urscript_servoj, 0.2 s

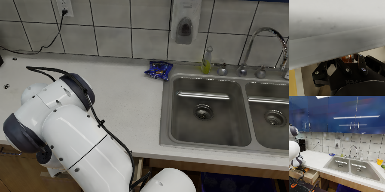R joints 56 57 -14 -114 -82 166 -41, 405 318 63, 42 -20 -89, -22 -97 11, 58. Camera -197 -7 1177, 69 7 -72, 9 -100 0
servoj([0.9832, 1.0009, -0.2443, -1.9810, -1.4242, 2.8895, -0.7171])
rq_move(85)

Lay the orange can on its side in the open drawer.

servoj([1.0645, 1.0881, -0.3242, -1.9006, -1.5809, 2.9245, -0.4396])
rq_move(203)
